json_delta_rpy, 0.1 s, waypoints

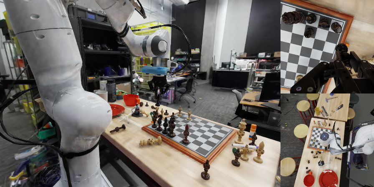R 459 96 185, -2 3 -100, -25 97 3, 20. Camera -97 -389 391, 64 73 -24, 75 -66 0

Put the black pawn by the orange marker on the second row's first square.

{"arm": {"position": {"x": 4.4, "y": -7.0, "z": -53.7}, "rotation": {"roll": -1.4, "pitch": -1.3, "yaw": 0.3}, "grip": 0.00}}
